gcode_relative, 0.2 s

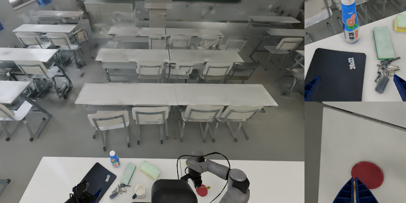R 281 -284 124, -32 -16 -94, 91 23 -35, 2. L 237 418 245, 74 -30 -60, -38 -93 0, 102. Camera -65 54 1361, 69 -1 -72, 1 -100 2

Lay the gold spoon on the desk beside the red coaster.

T1 G91 G1 X-7.2 Y-48.4 Z-18.7 A-7.6 B1.0 C8.8 S0.0
